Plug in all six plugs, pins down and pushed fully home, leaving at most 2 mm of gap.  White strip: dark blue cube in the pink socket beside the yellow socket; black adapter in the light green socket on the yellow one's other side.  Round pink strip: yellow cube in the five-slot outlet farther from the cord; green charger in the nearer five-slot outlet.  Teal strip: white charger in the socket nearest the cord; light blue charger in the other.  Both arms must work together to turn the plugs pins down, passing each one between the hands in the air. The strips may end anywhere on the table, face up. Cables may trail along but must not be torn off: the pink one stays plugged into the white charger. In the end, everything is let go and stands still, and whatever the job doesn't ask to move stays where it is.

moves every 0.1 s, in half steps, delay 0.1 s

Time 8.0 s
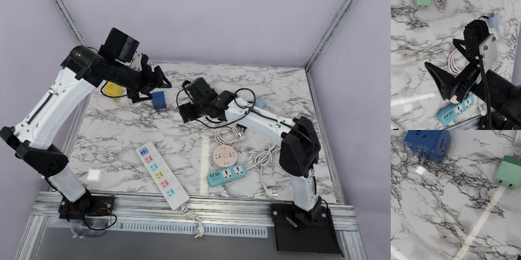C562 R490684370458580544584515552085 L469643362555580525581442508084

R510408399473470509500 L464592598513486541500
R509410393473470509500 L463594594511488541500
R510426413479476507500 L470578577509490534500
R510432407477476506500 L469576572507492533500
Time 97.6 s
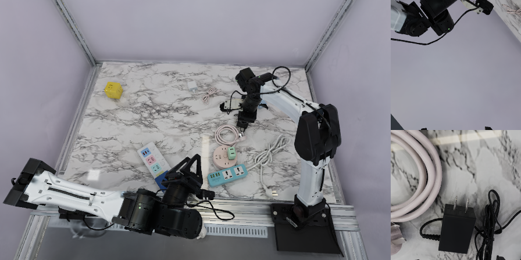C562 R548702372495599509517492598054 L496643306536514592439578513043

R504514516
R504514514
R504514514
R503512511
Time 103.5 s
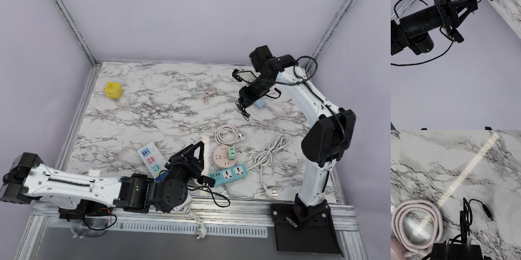C562 R545677379473594519581511558035 L499644316546513588442579518043

R494368476503550542490 L509500507
R487376471500548544490 L509502507
R484382467500548544490 L507502504
R465398461496548545490 L506502502
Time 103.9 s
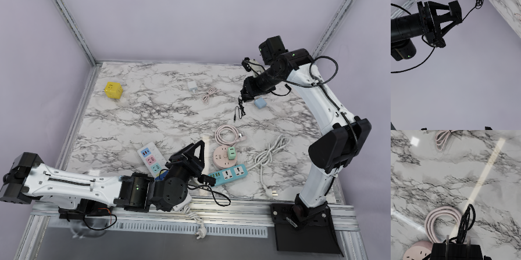C562 R544664376464590526590525537035 L499644317546513588442580518043

R445414458493546546490 L504500499
R427436448490542543490 L502496501
R415456441485536539490 L502496501
R427470448486530534490 L502496501
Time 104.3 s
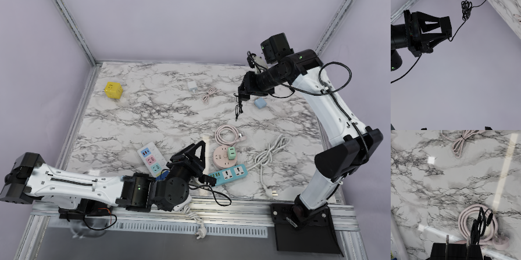C562 R537655370457585530590540515035 L500645317546513588442579518043

R433470450484530533490 L500494500
R438470447483530532490 L500494500
R446464449485528531490 L500494500
R444462441483526531490 L500494500
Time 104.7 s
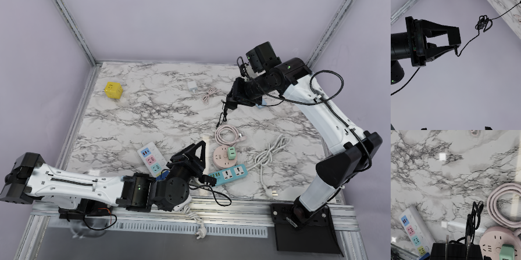C562 R526655361453584526587549497035 L500645317546513588442579518043

R444462434479528529490 L500496500
R450466440480524528490
R451468432478524527490
R455470431476526526490
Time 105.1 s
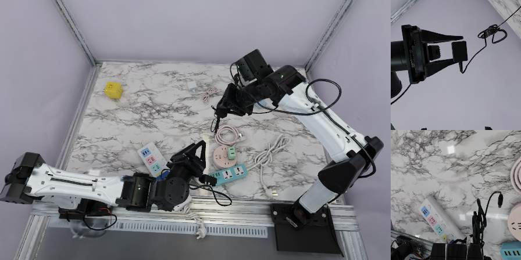C562 R518654352449583522581555481035 L500644317546513588442580518043

R462470435478524525490
R465468440479522523490
R473470449483520522490
R477472456484518518490
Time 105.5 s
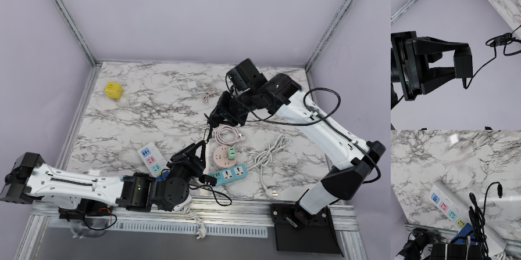C562 R512653342446583517575556466035 L500644317546513588442580518043

R482474460487514517490
R484474467491512516490
R489474472494508515490
R491474474496506515490
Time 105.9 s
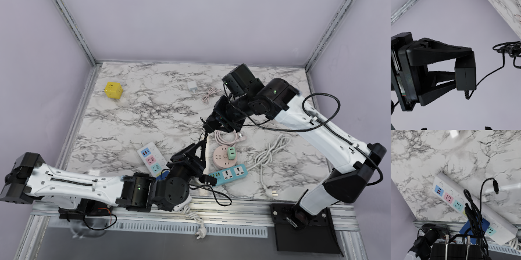C562 R509653337445582514571555456035 L500644317546513588442580518043

R492474477496506513490
R492476477496504513490
R491476474496504513490
R493476479499502512490
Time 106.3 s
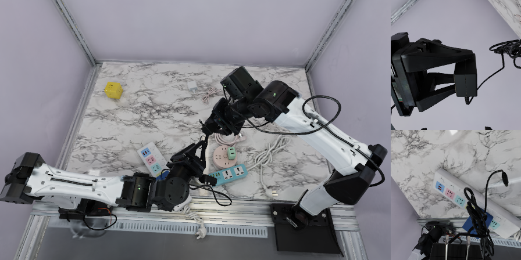C562 R507652335444582512568554451035 L500644317546513588442580518043

R497478482501502513490
R499476487503500511490
R500478492503500511490
R498476493505498512490
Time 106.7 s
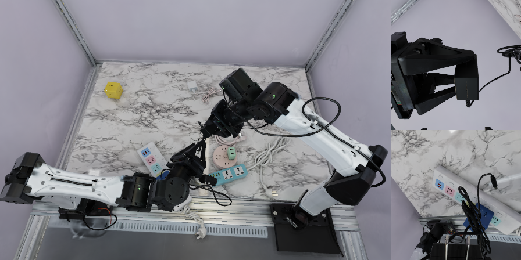C562 R507653333444582512567553448035 L500644317546513588442580518043

R498476493505498512490
R500478494506498510490
R497484495504498507490
R496494499
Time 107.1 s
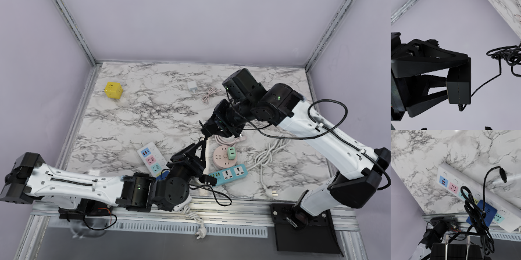C562 R507650332441580513565557450035 L500644317546513588442580518043

R496504501
R498508501
R499506502
R499506502
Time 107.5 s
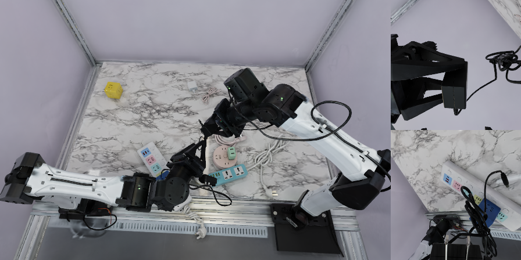C562 R507649332439578513564558450035 L500644317546513588442580518043

R499506502
R499506502
R499506502
R499506502
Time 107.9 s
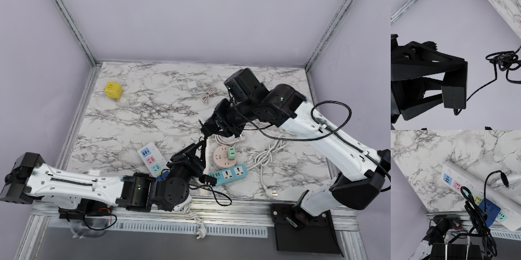C562 R507649332439578513564558450035 L500644317546513588442580518043

R499506502
R499506502
R499506502
R499504502
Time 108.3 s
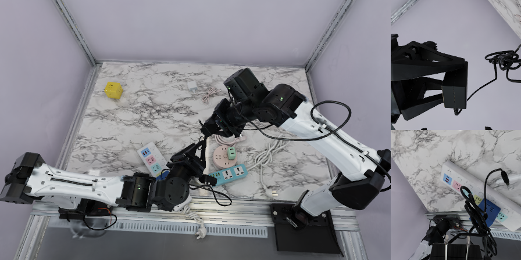C562 R507649332439578513564558450035 L500644317546513588442580518043

hold
hold
hold
hold
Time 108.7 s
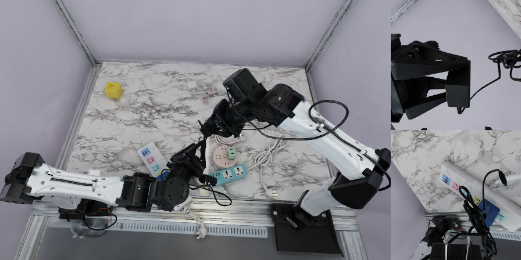C562 R507650332440579513565557450035 L500644317546513588442580518043

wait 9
L506502514500496500500
L515504529500492500500
L521506537500490500500
L523512538499490502500
L520514531499492502500
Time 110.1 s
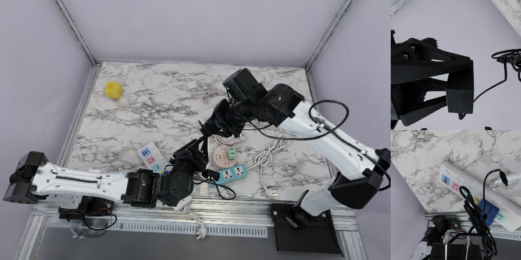C562 R507650332440579513565557450034 L502644321542513590442580516043

L517512528499494502500
L512508518
L510510517499496502500
L512508516
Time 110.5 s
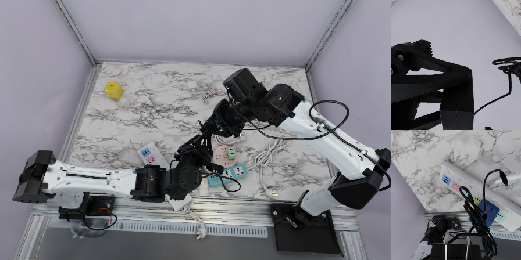C562 R507649332440579513565557450034 L504645325539513591441579514043

L512510516499496502500
L512512518
L510512515499496502500
L509510513
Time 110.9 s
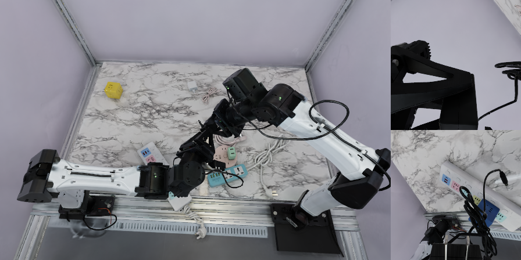C562 R507649332440579513565557450034 L505645327537513592441579513043

L510508509
L510508507
L509508505
L508510502
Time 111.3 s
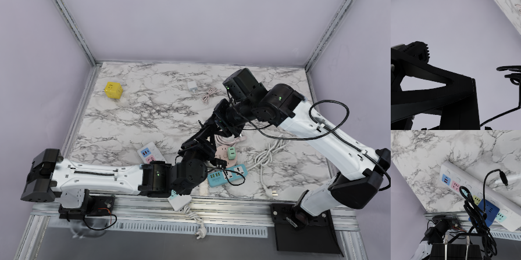C562 R507649332440579513565557450034 L506646329536513592440579512043

L506510502
L504508501
L504508501
L504508501
L504508501
L504506501
L502502499
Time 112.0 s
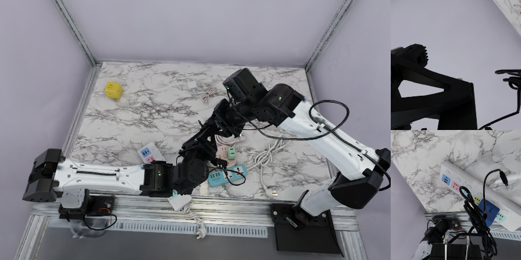C562 R507649332440579513565557450034 L506647329535513593440579512043

L502500499
hold
hold
L502498499500500500460
L502498499500500500460
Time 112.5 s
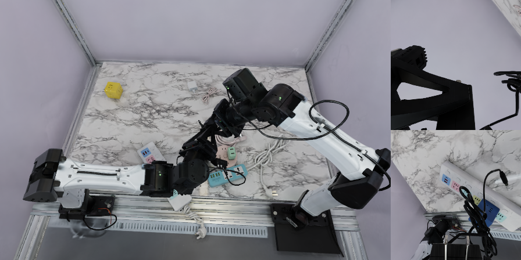C562 R507649332440579513565557450034 L506647329535513593440579512034

L501500498500500500475
L500500500500500500476
L500500500500500500476
R500502500500500500523
R500502500500500500523
R500502500500500500522
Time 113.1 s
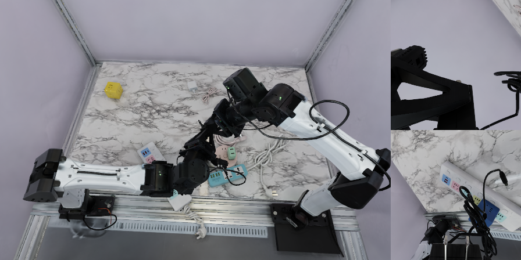C562 R507649332440579513565557450045 L506647329535513593440579512025

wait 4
R502500499
R502498499
R507490498501502502500
R511484497503502505500
R520474495505502505500
R525464492508504508500
R537458500512504508500 L487504496496498493490
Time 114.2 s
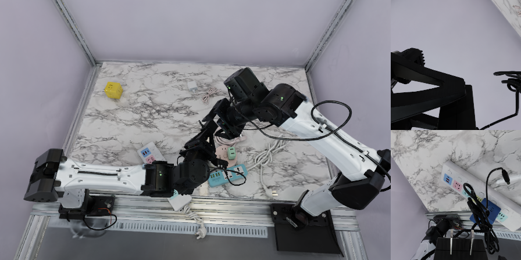C562 R507648332439578514564559451056 L507647329535514592439579512025

R545458509517504507500 L474510495492496485490
R550480537522498496500 L452524493485492473490
R547504561527492487500 L430534489479488463490
R542528578529488477505 L415540486475484456490
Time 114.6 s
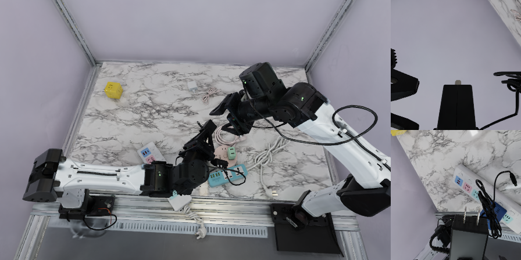C562 R512641333435574520560566454056 L506648329535514592443582509025

R536538587529484471505 L411538485474482451490
R521534564522486475500 L428528490482484462490
R523536565522484475500 L428532490484482462490
R530538564520482472500 L428536490484480462490
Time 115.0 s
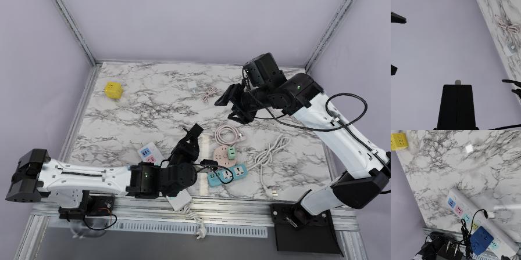C562 R517645346442577527569564467061 L494653328533519592462592494025

R527530558517486476500 L434534490486482467490
R531536567516484473506 L430532491487482465490
R534544564516482471506 L427532494486480463490
R532536555513484475500 L433530496488482468490
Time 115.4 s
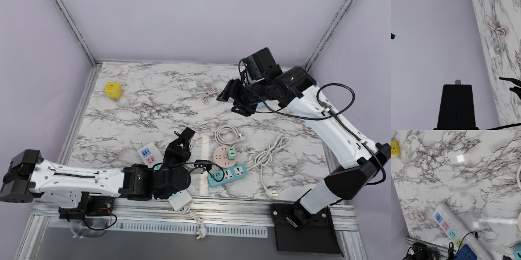C562 R520649355447579530577560478065 L487658327530522593478596484025

R540542559512484472500 L435532496486480467490
R541544561513482470500 L435534496487480465490
R539540553511482474500 L439534495490482470490
R547548555510482472500 L437536497488482470490
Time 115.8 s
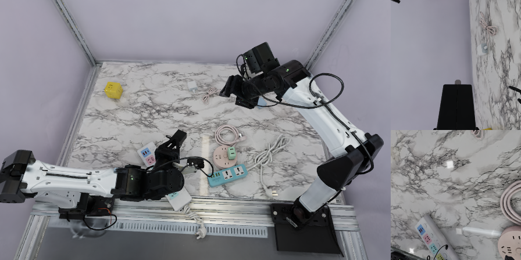C562 R525654364453582532584553488066 L480661327528526593496597474025

R551550556509480469500 L438534497486480467490
R544542550508482473500 L446532499488482470490
R549548553506480471500 L446536499486482469490
R556552551506480471500 L446540499484480468490
